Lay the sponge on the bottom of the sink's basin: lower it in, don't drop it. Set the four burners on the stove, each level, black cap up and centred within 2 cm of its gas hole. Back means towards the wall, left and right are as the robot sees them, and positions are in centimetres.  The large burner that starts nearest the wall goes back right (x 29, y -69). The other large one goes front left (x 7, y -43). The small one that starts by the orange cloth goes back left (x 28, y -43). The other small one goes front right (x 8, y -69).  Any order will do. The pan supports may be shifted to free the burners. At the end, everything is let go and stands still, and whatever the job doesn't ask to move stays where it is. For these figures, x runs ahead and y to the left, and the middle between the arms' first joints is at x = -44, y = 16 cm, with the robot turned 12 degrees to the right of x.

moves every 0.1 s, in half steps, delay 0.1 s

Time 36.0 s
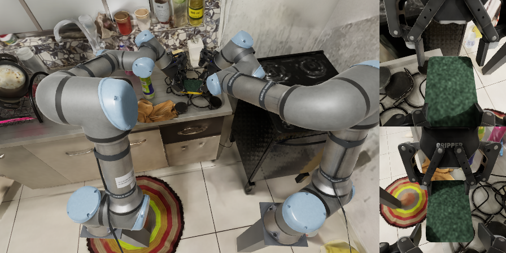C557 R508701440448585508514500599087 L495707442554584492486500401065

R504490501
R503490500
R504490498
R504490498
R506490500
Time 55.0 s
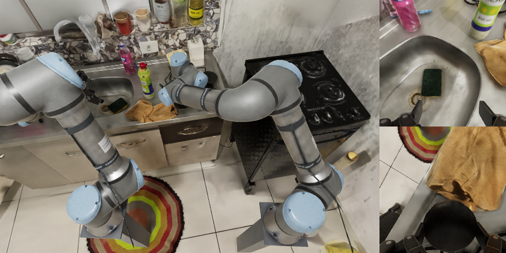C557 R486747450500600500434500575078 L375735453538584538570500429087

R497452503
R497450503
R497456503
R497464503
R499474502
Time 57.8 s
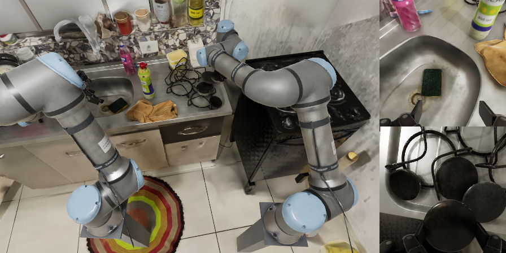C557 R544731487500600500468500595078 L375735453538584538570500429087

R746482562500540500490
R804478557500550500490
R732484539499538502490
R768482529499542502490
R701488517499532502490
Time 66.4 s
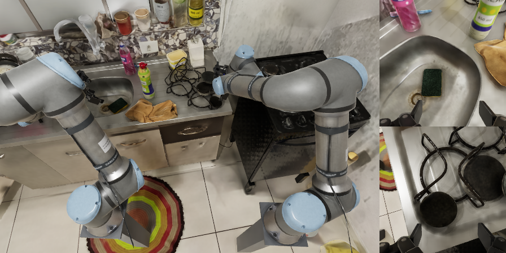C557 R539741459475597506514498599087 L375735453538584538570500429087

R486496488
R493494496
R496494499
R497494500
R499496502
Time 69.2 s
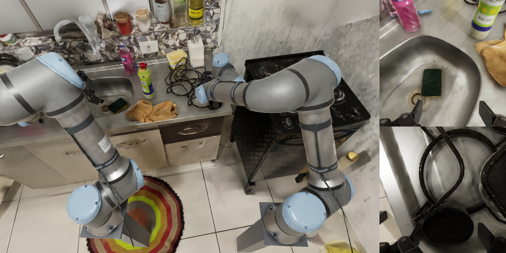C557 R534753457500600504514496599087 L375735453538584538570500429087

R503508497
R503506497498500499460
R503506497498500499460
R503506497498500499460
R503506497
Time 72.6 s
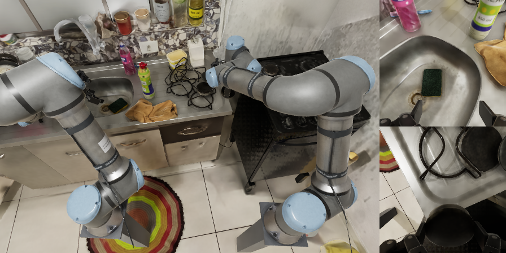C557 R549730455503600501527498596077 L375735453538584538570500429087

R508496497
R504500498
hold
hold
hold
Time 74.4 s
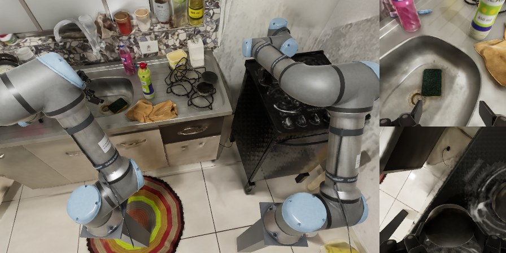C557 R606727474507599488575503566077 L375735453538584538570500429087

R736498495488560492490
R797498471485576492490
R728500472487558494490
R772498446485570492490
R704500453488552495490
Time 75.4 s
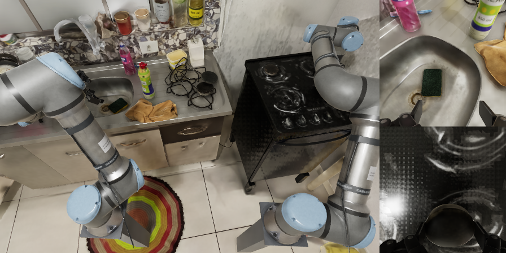C557 R679726463501596473600501507077 L375735453538584538570500429087

R544502480498512499490
R521502489498506499490
R510502495
R504504498
hold
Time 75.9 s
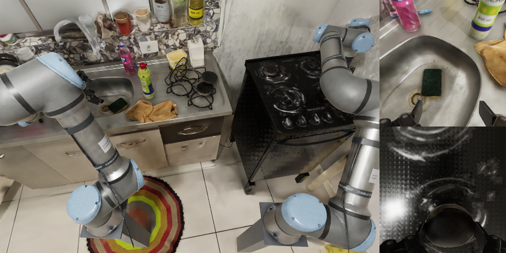C557 R687726460500596471600500499077 L375735453538584538570500429087

hold
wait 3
R497506500
R497514500
R499522502
R497526500
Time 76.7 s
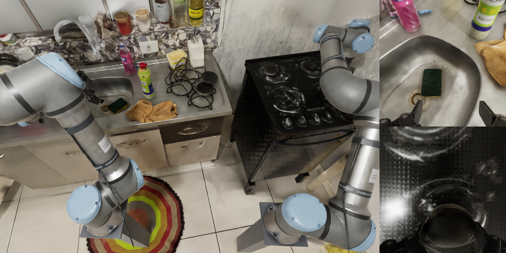C557 R687727459500596471600500499077 L375735453538584538570500429087

R499526502
R498522499
R498520499
R498518499
R498514499
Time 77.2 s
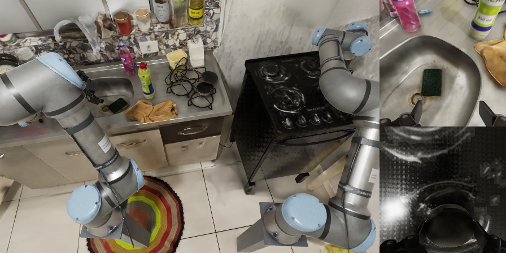C557 R687730459500596471600500499077 L375735453538584538570500429087

R500510500
R500506500500500500514
R500504500500500500511
R500502500500500500511
R500502500500500500511
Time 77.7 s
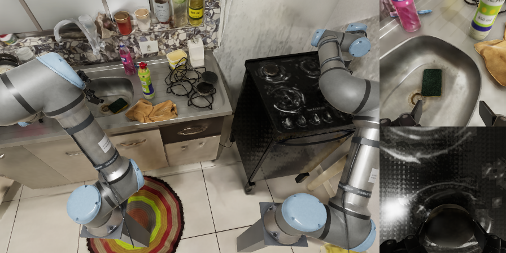C557 R687732459500596471600500499077 L375735453538584538570500429087

R498502499500500500510
hold
hold
hold
hold
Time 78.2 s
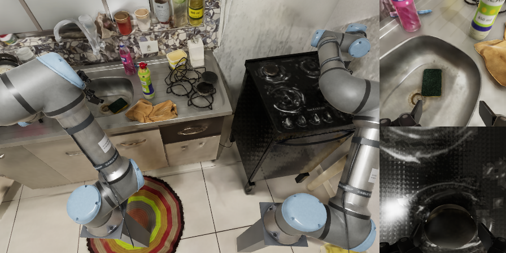C557 R687732459500596471600500499087 L375735453538584538570500429087

R500496503
R500494503
R500494503
R500486503
R500478500
R500470500500500500466
R500462500500500500466
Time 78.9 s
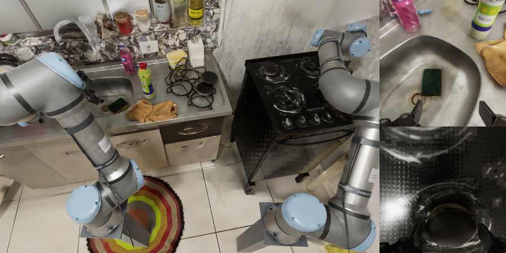C557 R687731459500596471600500499087 L375735453538584538570500429087

R500460500500500500466
R500456500
R500466500500500500479
R500476500500500500493
R500486500
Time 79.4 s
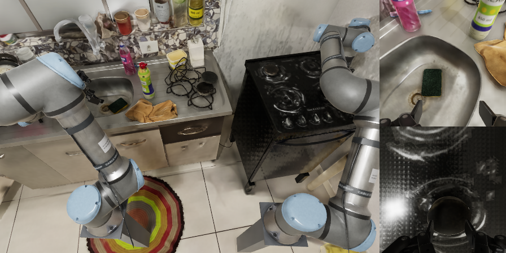C557 R687725460500596471600500499053 L375735453538584538570500429087

R500494500
hold
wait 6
R493504505
R479504521506506500500
R451508547513512498500
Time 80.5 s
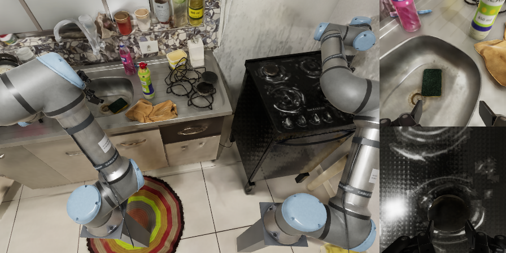C557 R687724460500596471600500499053 L375735453538584538570500429087

R417510576521520497500
R380510605528528495500
R345508627537536498500
R311506645543542500500
R280502653547548504500
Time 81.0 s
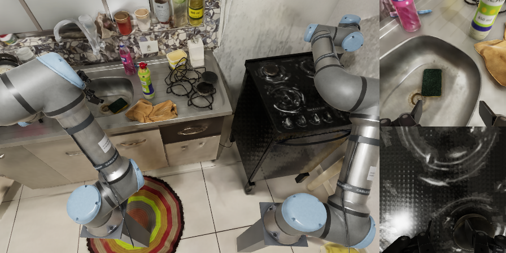C557 R674726472499598482599499487053 L375735453538584538570500429087

R322498617537538506500
R303492614539538510500
R286486610539540516500
R256480610541544523500
R301480583531534519500
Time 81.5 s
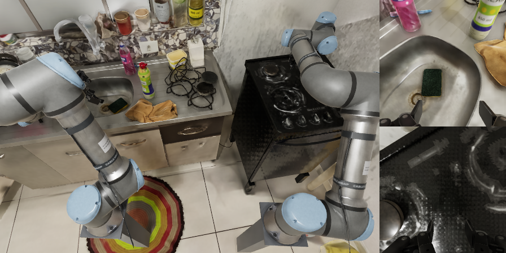C557 R644726491494600505594507467053 L375735453538584538570500429087

R289476576531534525500
R284470563529532528500
R274464557530532532500
R273460545528532535500
R292460533523528534500
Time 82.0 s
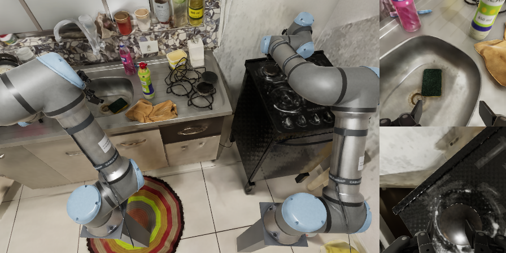C557 R611722503484596524584526453053 L375735453538584538570500429087

R326466519519522530500
R370472511511516523500
R415482505508510515500
R452488503505506510500
R475494502
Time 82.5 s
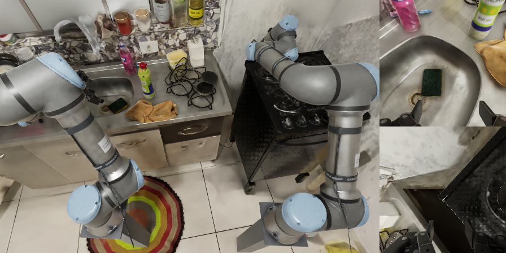C557 R587718507474590535574541447053 L375735453538584538570500429087

R489496501
R494498500
hold
hold
hold
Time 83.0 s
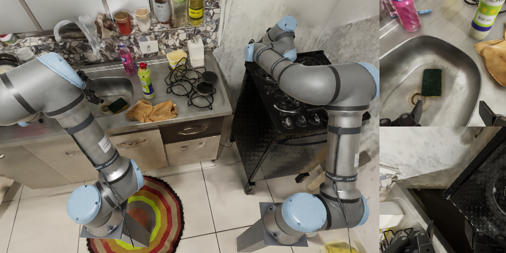C557 R584717507473589536573543447053 L375735453538584538570500429087

hold
R493504499
R472518502502502504500
R439540502504506511500
R402562502507510519500
R369588494507512528500
R342602483508514534500
R325610468508516539500
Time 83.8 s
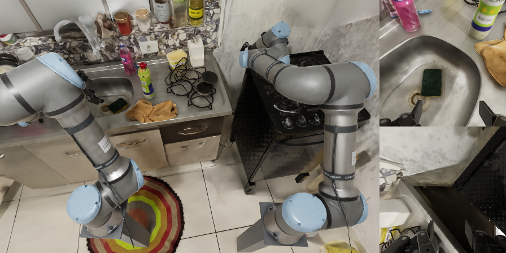C557 R574722507468586540567550445053 L375735453538584538570500429087

R320608453507514541500
R326602440505514542500
R341590432504510538500
R367574433502508534500
R402556445502506525500
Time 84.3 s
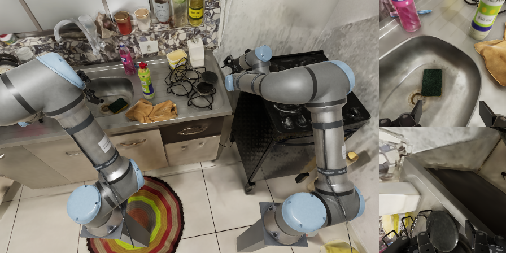C557 R548737501454576546551565443053 L375735453538584538570500429087

R438538461500504518500
R465526477499502510500
R482516487
R492512493
R497510495
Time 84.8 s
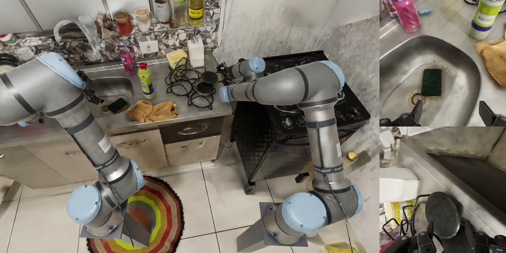C557 R538742495448571547544569443053 L375735453538584538570500429087

R500508497
R500508497
R501506498
hold
hold
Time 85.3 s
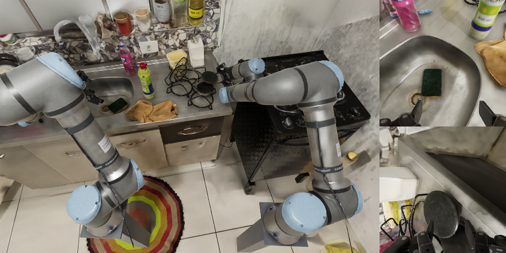C557 R537743495448572547544569443053 L375735453538584538570500429087

hold
hold
hold
R496506502504504501489
R493514502509506502489
R490516502510506504489
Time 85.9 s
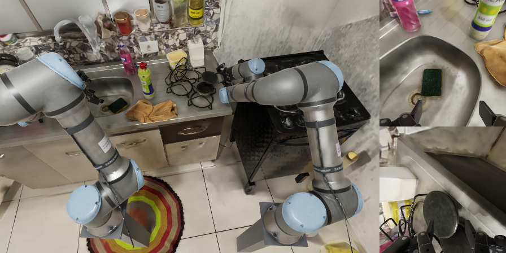C557 R537743495448571547544569443053 L375735453538584538570500429087

R487520502512508505490
R486520501512508505500
R486522501512508505500
R490516499510506504500
R490516502507504504500
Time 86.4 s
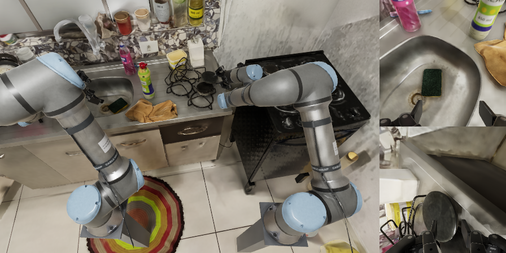C557 R536746495449567553540574445042 L375735453538584538570500429087

R490514505
R491512508
R491510508
R492506509
R492506509
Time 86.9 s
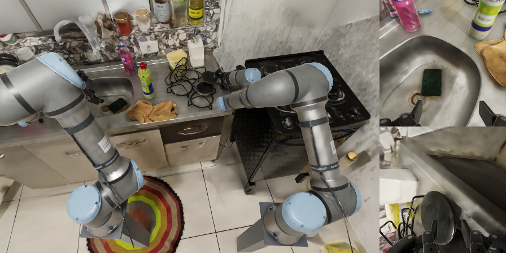C557 R535748496449565555538575447042 L375735453538584538570500429087

R492506509
R491508508
R492506506
R492506506
R493504508
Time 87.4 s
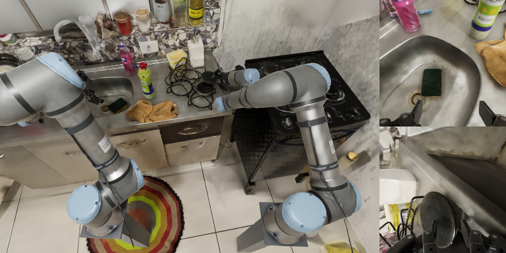C557 R534749497449565556538576447042 L375735453538584538570500429087

R493504508
R493504508
R495504506
R493506505
R493506505
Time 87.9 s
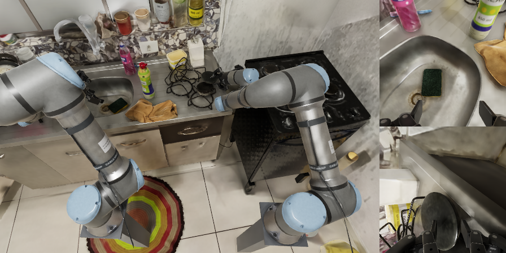C557 R533750498448565556538576447042 L375735453538584538570500429087

R493508505
R493508505
R495510503
R495510503
R495512503
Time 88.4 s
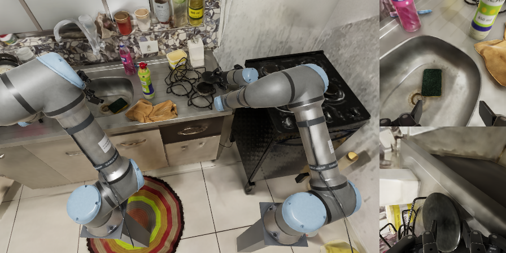C557 R532749499448565556538576447042 L375735453538584538570500429087

R496512502
R496512499
R497512497
R497512497
R497512497
R497512497
R498512496
R498512496
R498512496
R498512496
R498512496
R498512496
R498512496
R498512496496500499460
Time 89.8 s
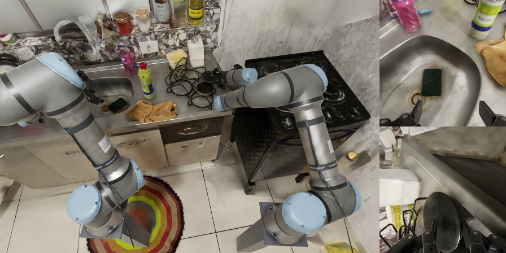C557 R532749500448564556538576448042 L375735453538584538570500429087

R498512496496500499460
R498512496496500499460
R498512496
R500502497498500499468
R500502497498500499476
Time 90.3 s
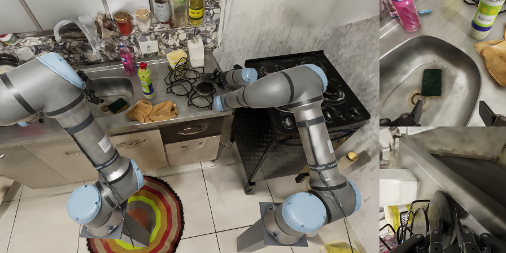C557 R532750499449565556538576447024 L375735453538584538570500429087

R500502497498500499476
R500502497500500500476
hold
hold
hold
hold
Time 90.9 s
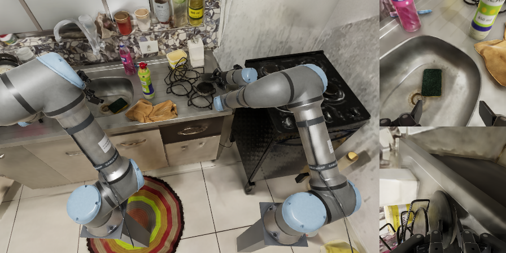C557 R532750499449565556538576447024 L375735453538584538570500429087

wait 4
R500500500
R500498500
R500494500500500497490
R500492500
R500488500501500496490
R500482500
R499478502504500495490
R497472503505500494490
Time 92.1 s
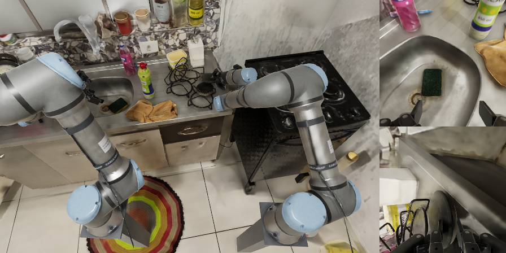C557 R532750499449566556539575447024 L375735453538584538570500429087

R496466505507500495490
R496462507508500494490
R495458509507500495490
R494456510505500497490
R494452510
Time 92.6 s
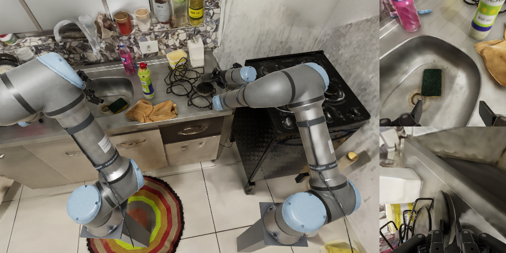C557 R531747499451566557541575448020 L375735453538584538570500429087

R495448509
R495444509
R496438507
R499448507
R502450501
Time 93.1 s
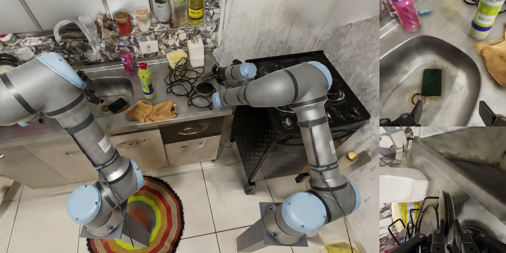C557 R531741499452566557542575449018 L375735453538584538570500429087

R507450495
R508456494
R512454489
R515452489
R512460492
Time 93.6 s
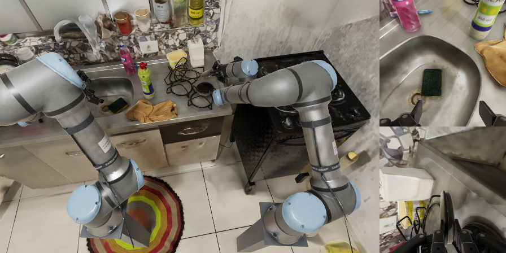C557 R531736498452566557542575449018 L375735453538584538570500429087

R510468495
R506476500
R503482500
R502486501
R500492503
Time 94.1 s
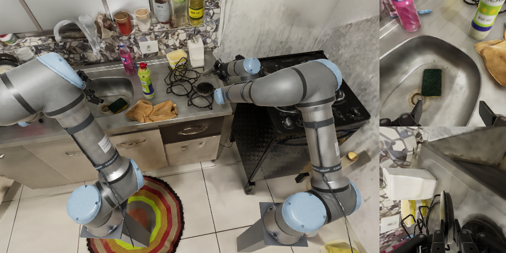C557 R532732497452566558542575449018 L375735453538584538570500429087

R500496503
hold
hold
hold
hold
hold
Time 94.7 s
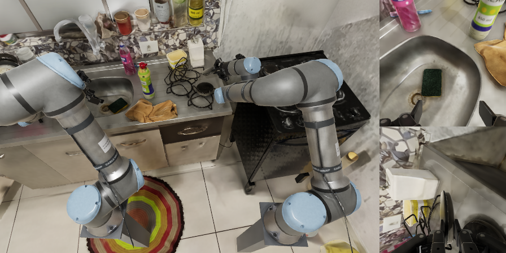C557 R533731498452565558542576450018 L375735453538584538570500429087

R498504499
R498506499
R500506497
R500504497
hold
hold
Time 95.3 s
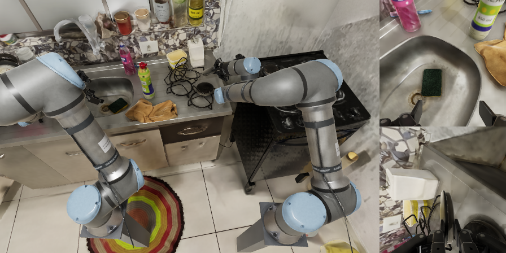C557 R533731498452565558542576450018 L375735453538584538570500429087

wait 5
R519478509500502500490
R565430523500504497490
R630364537500508497490
R695296542500510497490
R671322533500508497490
